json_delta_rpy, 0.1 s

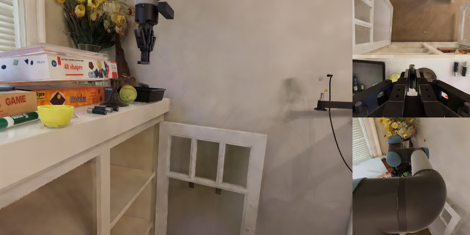R 554 -434 161, -1 0 -100, 26 97 0, 9. Camera 458 325 103, -2 -98 -18, -100 1 6

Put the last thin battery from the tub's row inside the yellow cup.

{"arm": {"position": {"x": 11.6, "y": 25.5, "z": -6.7}, "grip": 0.00}}
